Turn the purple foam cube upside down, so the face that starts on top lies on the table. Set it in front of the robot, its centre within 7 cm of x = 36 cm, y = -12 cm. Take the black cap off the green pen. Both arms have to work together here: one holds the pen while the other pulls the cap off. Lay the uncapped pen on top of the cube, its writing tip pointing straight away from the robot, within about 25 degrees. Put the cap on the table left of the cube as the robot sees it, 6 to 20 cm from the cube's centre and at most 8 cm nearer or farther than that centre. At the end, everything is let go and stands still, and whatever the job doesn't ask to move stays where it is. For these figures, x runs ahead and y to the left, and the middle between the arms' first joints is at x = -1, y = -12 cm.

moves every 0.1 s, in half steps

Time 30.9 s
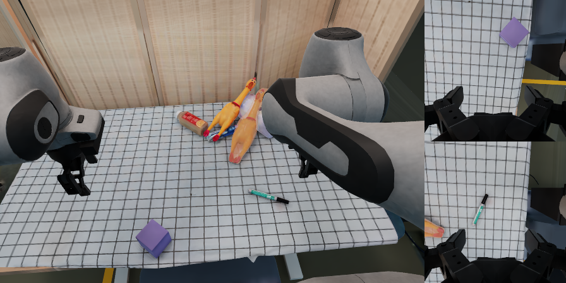C548 R552629353502600499508499400085e560542235 L424626342501600502511502401085e436544222

L510514495500492500500
L523530491500486500500
L538552484498474499500
L553572479498468499500
L552572478500468500500
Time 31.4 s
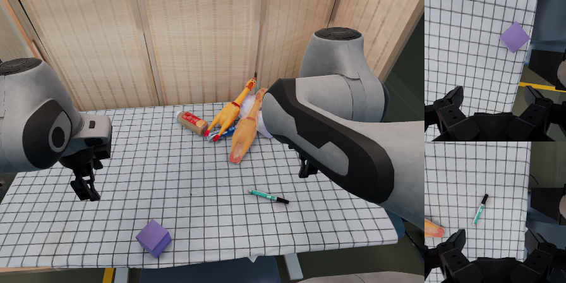C548 R552629353502600499508499400085e560542235 L428632340500600501522501402085e437544222

L554576475500466500500
L557576474501464498500
L553570477501466498500
L554574475501464498500
L557576474501462498500
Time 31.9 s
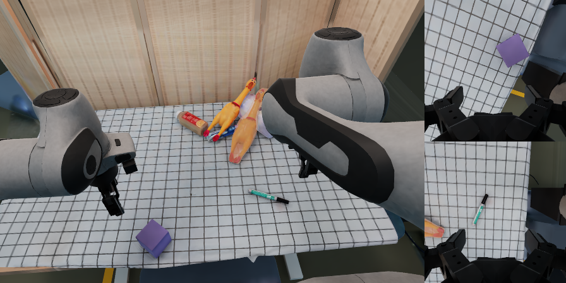C548 R552629353502600499508499400085e560542235 L437645336499600500542500409085e440544223

L555572476501466498500
L555578476501464498500
L555584476499462497500
L551580480498466499500
L544586483497466498500
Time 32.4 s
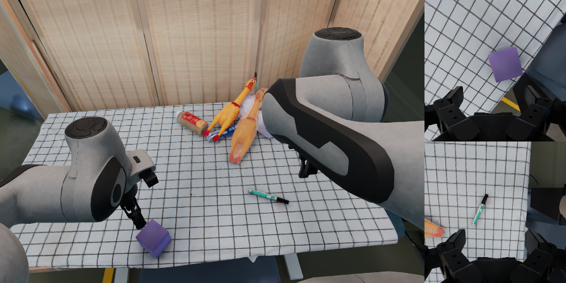C548 R552629353502600499508499400085e560542235 L445657332498600501561502421085e441543224

L539584487495466497500
L535582489495468497500
L529564492495476497500
L525558494495480497500
L522550495496482495500
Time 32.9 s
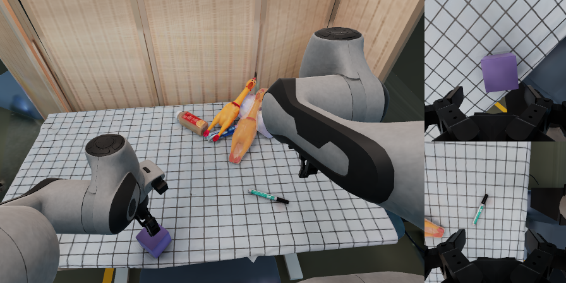C548 R552629353502600499508499400085e560542235 L449667331498600500573502431085e442540232

L518548495498484496500
L516544494497486498500
L513542494497488498500
L512538496497488498500
L509538496497488498500e513490546
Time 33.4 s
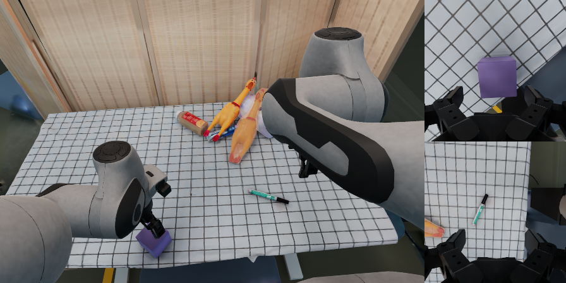C548 R552629353502600499508499400085e560542235 L451672331498600500577501436085e443538237

L508532495497490498500e514492537
L505530496498490499500
L504528498499490497500
L504524498499492497500
L505522496498494496500
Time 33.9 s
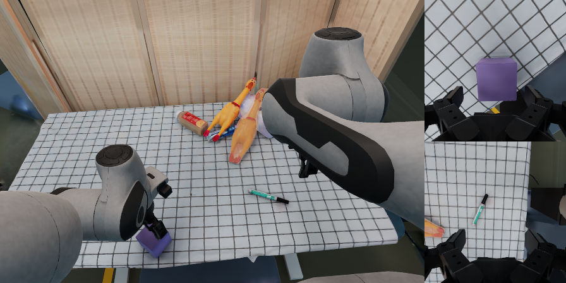C548 R552629353502600499508499400085e560542235 L451674331498600500579501439085e444538240

L505520496497494498500
L505518496497494498500
L504518498
L506516499
L506514499
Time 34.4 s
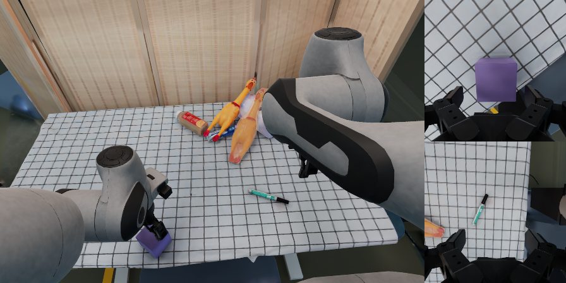C548 R552629353502600499508499400085e560542235 L451676330498600499580501440085e445537242

L504510498
L503506499
hold
L502496504
L502496504
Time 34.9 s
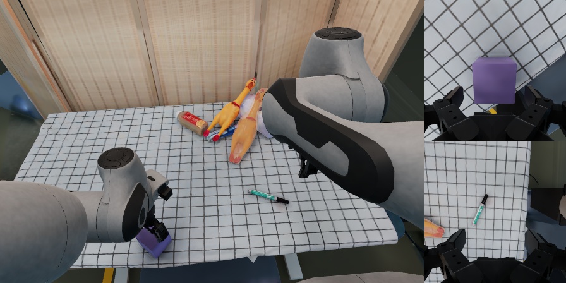C548 R552629353502600499508499400085e560542235 L451677330499600498581500441085e445537245

L501496503
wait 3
L499516497
L499534497499500502500
L499550497
L499560494
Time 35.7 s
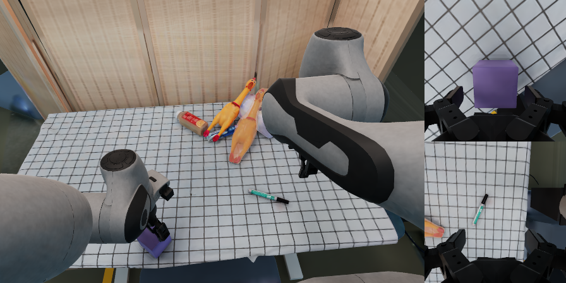C548 R552629353502600499508499400085e560542235 L452680331499600499581501441085e445536248

L498560492
L498544492
L497536493
L497528498
L496524500
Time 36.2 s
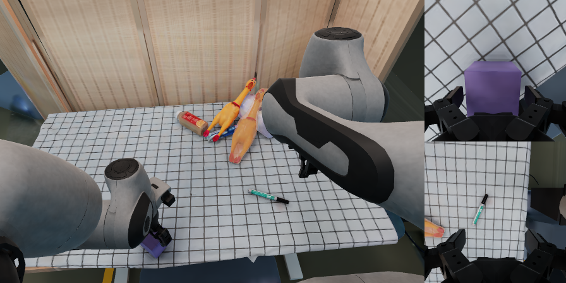C548 R552629353502600499508499400085e560542235 L452687330500600498582499442085e444535260

L496520500
L496520500
L496522500
L496522500
L496520500
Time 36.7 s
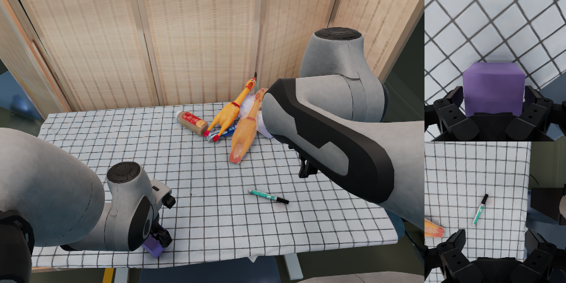C548 R552629353502600499508499400085e560542235 L452690330499600498582499442085e443536265

L498516499
L498510499
L499506502
L499504502
L499504502
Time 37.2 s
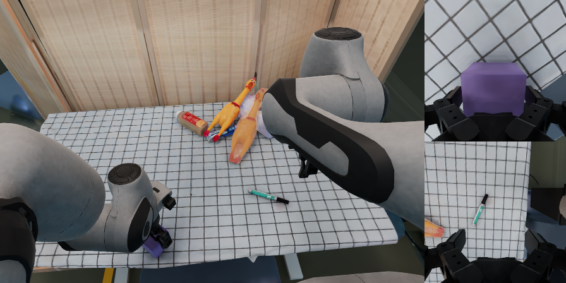C548 R552629353502600499508499400085e560542235 L452691330499600498581500442085e443536267

hold
hold
hold
hold
hold
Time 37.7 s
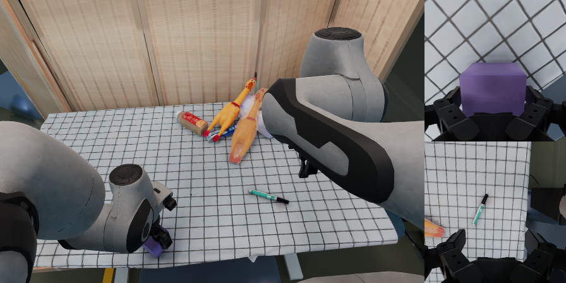C548 R552629353502600499508499400085e560542235 L452692330498600498581500441085e443536268

hold
hold
L499498502499500502460
L497498501499500502460
L498498499499500502460
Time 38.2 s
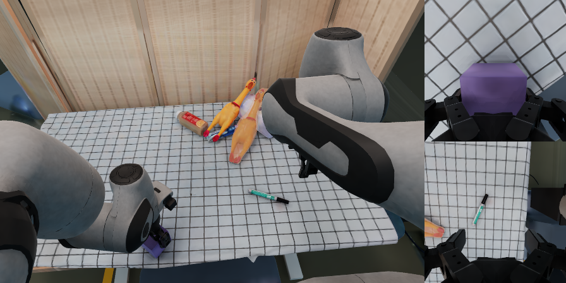C548 R552629353502600499508499400085e560542235 L452691330498600498581500441067e442536268

L499498497498500499460
R492504502500496507500 L499498497498500499460
R482506505499494513500 L499498497498500499460
R465514511499486528500 L500474500499500497460
R451520514499480539500 L502448501499500494490
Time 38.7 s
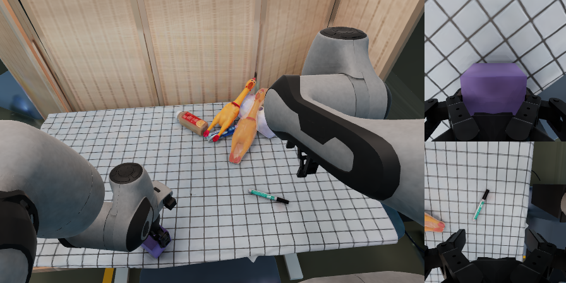C548 R549629353495600500511500401085e561542236 L452691330499600496581499442065e442536267

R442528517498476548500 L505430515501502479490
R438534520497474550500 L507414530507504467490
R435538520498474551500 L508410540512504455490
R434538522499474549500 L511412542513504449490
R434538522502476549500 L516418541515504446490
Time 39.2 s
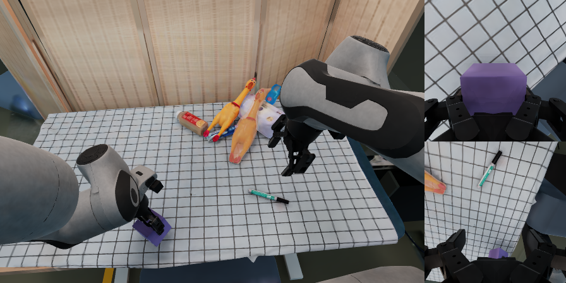C548 R538632357464593497525507404085e568540243 L452680336522598496579480442065e439535259

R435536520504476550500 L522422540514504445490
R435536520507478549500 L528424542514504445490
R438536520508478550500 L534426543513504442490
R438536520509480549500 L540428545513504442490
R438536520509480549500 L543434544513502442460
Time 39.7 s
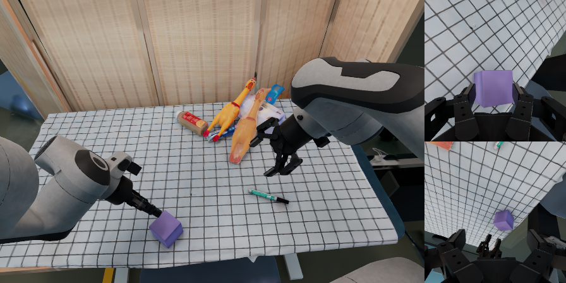C548 R526636360436576495534522409085e573538254 L454668343554584500567457440047e433535257

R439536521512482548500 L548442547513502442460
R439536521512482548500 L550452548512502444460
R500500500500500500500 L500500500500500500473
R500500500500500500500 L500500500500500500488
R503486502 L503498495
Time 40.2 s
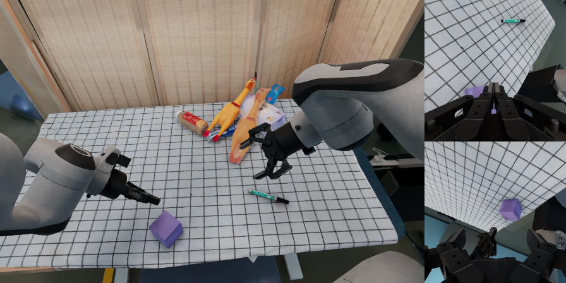C548 R520640362424565494535532412085e573537264 L456663346568573503559447439001e431535261

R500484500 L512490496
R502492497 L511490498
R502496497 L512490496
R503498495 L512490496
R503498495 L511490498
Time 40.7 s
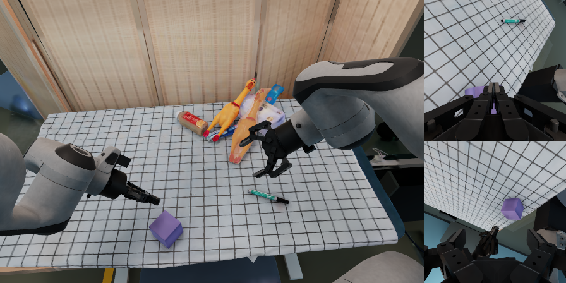C548 R520639362424565494534533412085e574537263 L456663346568573502559447439001e431535260

R502498494 L513494494503502507540
R502498494 L514500490503502514540
R502500494 L512512484502500530540
R502502494 L511520476504500543540
R502504494 L511524467503502552540
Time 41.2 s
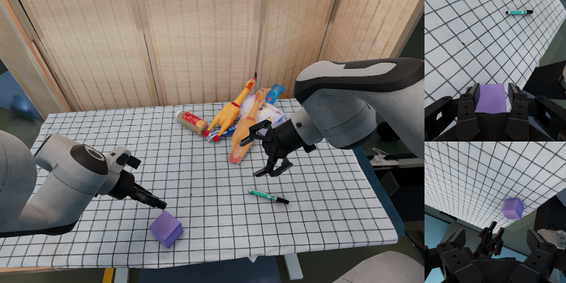C548 R520638362424565495534532412085e574537262 L459666345558581501564454439047e433535259

R500504496 L511524464504502557540
R501502498 L506524464504502557532
L504524467504504557519
L499516476505502541506
L496514481505502536500
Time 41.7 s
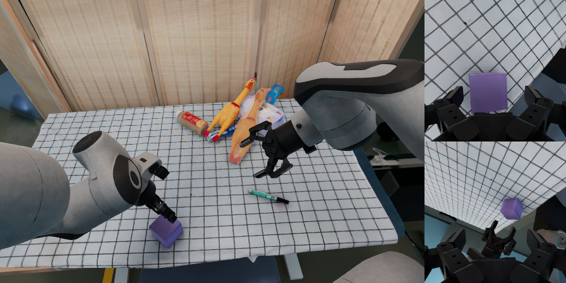C548 R520638361424565495534532412085e574537261 L462672340530595499574476437085e438535253

L492514483506502535500
L489514484505502534500
L489508488505500527500
L486508491506500525500
L484508492506500525500
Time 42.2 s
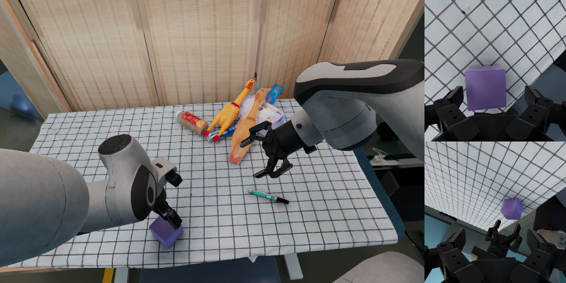C548 R520638361424565495534532412085e574537261 L464674337514599498576488436085e441535252

L483506494505500522500
L485506493506500520500
L486506496505500518500
L485504498505500518500
L485504498505500515500e524504484
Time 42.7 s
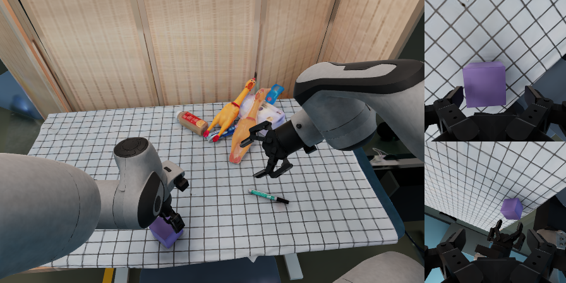C548 R520638361424565495534532412085e574537261 L464676336505600498576495435085e443536252

L486502500505500510500
L485500502505500508500
L485496505506500506500
L485496505506498506500
L488496504504500505500
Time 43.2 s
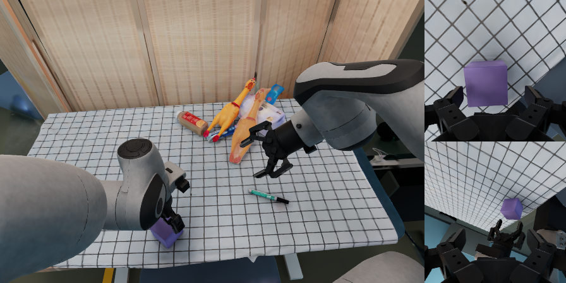C548 R520638361424565495534532412085e574537261 L463676336503600499576497435085e445536251

L490496501
L494496498
L497498498
hold
hold
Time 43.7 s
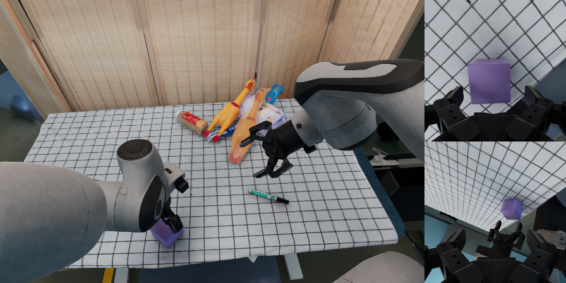C548 R520638361424565495534532412085e574537261 L462676336501600501576500435085e446536250

hold
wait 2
L498520503500496500500
L493538507499492502500
L493554507497492501500
L498566506495494497500
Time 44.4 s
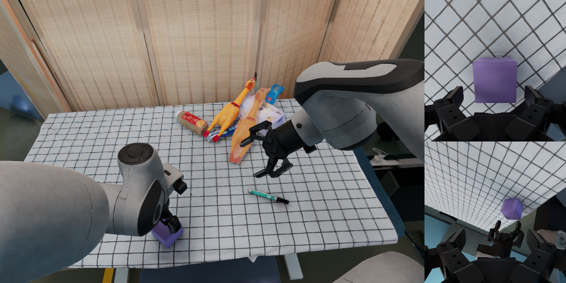C548 R520638361424565495534532412085e574537261 L459678337497600503578504437085e446536252

L507568504494496494500
L514558504493498493500
L518552502493498493500
L517544503493498493500
L517540506495498492500
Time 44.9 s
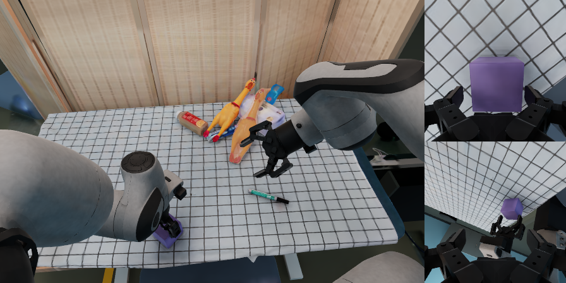C548 R520638361424565495534532412085e574537261 L458685336497600502578503438085e445536262

L517534506495498492500
L517534506495500492500
L517534506495500492500
L517530506495498492500
L517530503495498492500
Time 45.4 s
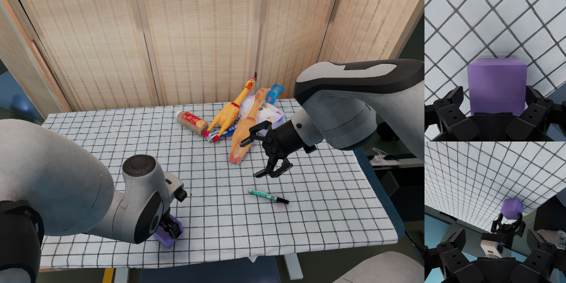C548 R520638361424565495534532412085e574537261 L458688336497600502578503437085e444536267

L517528503495498492500
L517526503495498492500
L516522505495498492500
L516520505494498494500
L516518505494498494500
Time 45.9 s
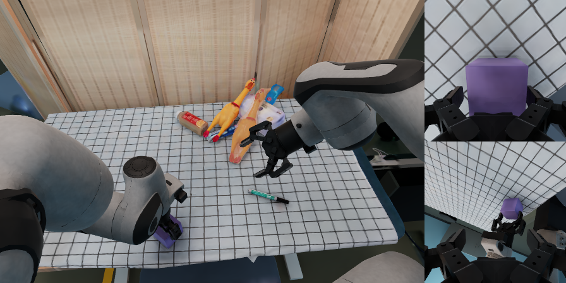C548 R520638361424565495534532412085e574537261 L458689336497600502578503438085e443536270

L517518506495498492500
L517516503495500492500
L513516501494500494500
L508512498
L503506499
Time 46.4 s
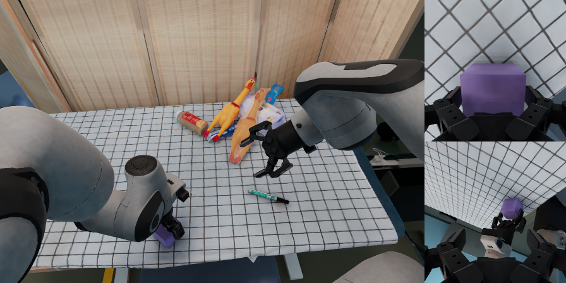C548 R520638361424565495534532412085e574537261 L461691337501600500579499439085e442537275

hold
L496498500
L496496500
L496496500
L496496500
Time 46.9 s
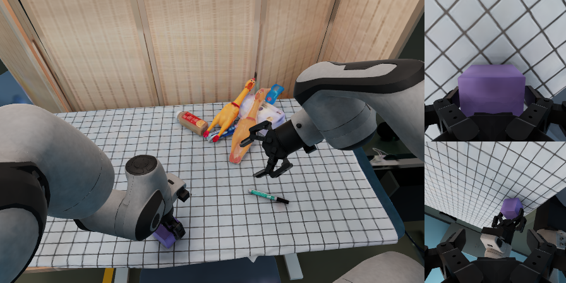C548 R520638361424565495534532412085e574537261 L461692337501600499579498438085e441537276

L496496500
L496496500
L496496500
L496496500
L496496500502500501460
L496494500502500501460
L496494500502500501460
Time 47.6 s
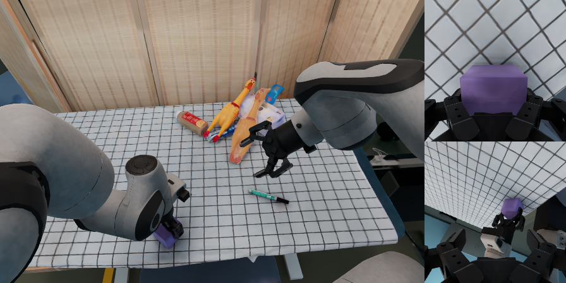C548 R520638361424565495534532412085e574537261 L461692337501600499578498438067e441537276

L496494500502500501460
R497504501501498503500 L497496498502498501460
R492504502503496507500 L498496496502498501460
R488508504504496512500 L498472496501498498460
R480510509506494516500 L501448498500500496490
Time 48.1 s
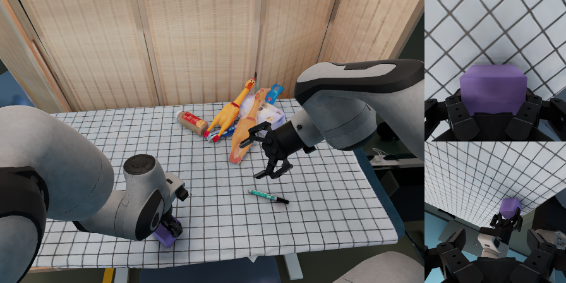C548 R520639361423564494536535413085e574537262 L460690338502600500579498438066e442537273

R473512513509494523500 L504432505503504481490
R466516516509494527500 L509424513504506467490
R464516520511494528500 L513426517506506457490
R463518521511492528500 L514432519506506449490
R464518522512492529500 L518440521505506447490
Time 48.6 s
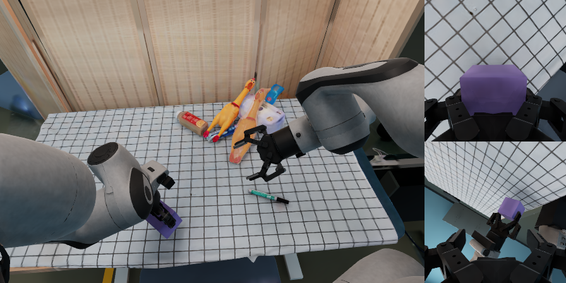C548 R515640361414551492535547419085e572536270 L460678340524597503574483435066e441535258

R464518522513494527500 L521442523505506444490
R466520521513496527500 L525444528505506444490
R464522520513496527500 L526444530505506444490
R465520518513496527500 L528446534506506445490
R465522518513496527500 L530448535508504443490
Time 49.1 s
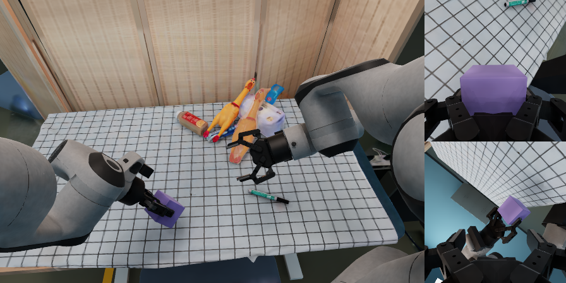C548 R509643363407535491530560426085e565536283 L463667344556582505561463430066e436535255

R468522517514498526500 L529452540508504443490
R468524517514498526500 L530460543508504443490
R467524515514498526500 L528470549506504445490
R467524515514500526500 L530480554505502444490
R467526515514500526500 L532490558504502446490
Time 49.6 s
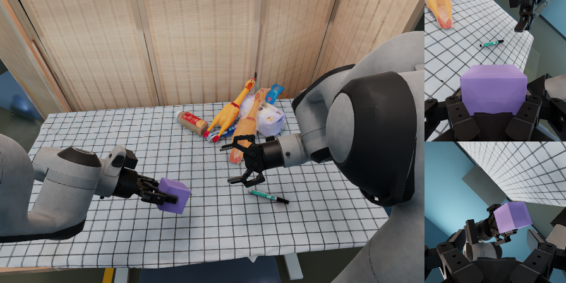C548 R503645363402519490521571433085e556539295 L470655348582557509543450425066e433535260

R468526513516502524500 L532498561502504444490
R471524512512502522500 L533502564504504446490
R474522512512502519500 L532504565504502446490
R483516513507504511500 L520514555501500461490
R489512514505504510500 L516516550500500462490
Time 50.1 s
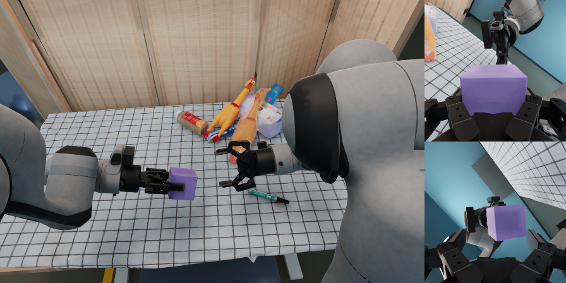C548 R499648362401508489513578439085e548544306 L477651355595529509524444421066e430537278

R492506516505506508500 L515512547501500465490
R495502516504506509500 L514506545501500465490
R496502514503506507500 L509512539500498474490
R494502513503506507500 L508514536498498477490
R494504513503506507500 L507514533499498478490
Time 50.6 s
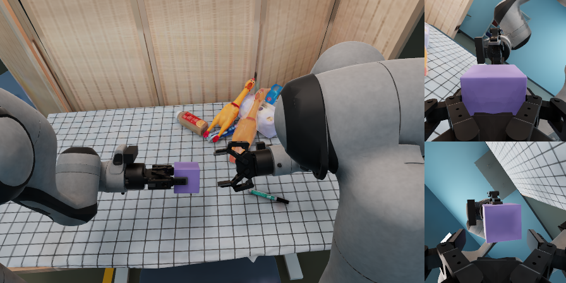C548 R498649363401505489511580441085e547545308 L480649359599514508515443419066e428540288

R494504513503506507500 L507512533501498477490
R494506513501506506500 L505514529498498480490
R496506514501506506500 L503518528497498482490
R494506513503506507500 L505518529496498483490
R494506513503508507500 L505518527498498485490
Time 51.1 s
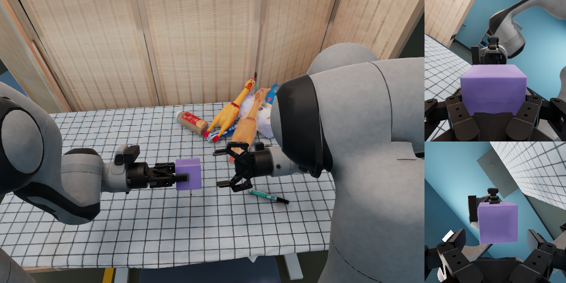C548 R497649363401502488509581442085e546546309 L481648360600505509510444418066e427542293

R494506513501508506500 L505518527497498486490
R497506512502506504500 L502518523498500489490
R497504512501506503500 L501520522496498491490
R499504513501506503500 L499520521495498492490
R499502513501506503500 L500520519495498492490
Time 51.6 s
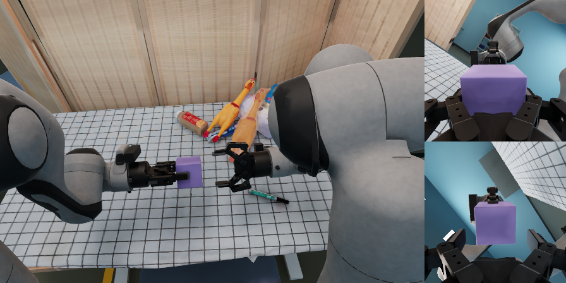C548 R497649363401501490507581442085e545546310 L482647362600502509508444418066e427544296

R498504511 L500520514497500493490
R498504506 L501520510496500495490
L501516506
L502510501
hold
